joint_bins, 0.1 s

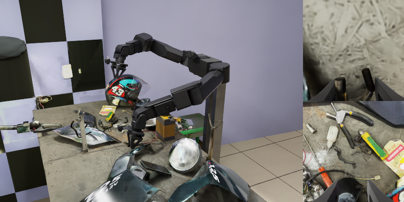R joints -113 13 105 -66 -114 -28 75, 590 -47 303, 25 10 -96, 37 -93 0, 31. L joints 85 -40 -107 55 103 15 -53, 621 371 38, 30 1 -95, 1 -100 -1, 39. Camera 988 1686 784, -32 -88 -34, -94 34 0

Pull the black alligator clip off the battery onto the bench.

128 128 128 128 128 128 128 78 126 129 128 126 128 127 130 0
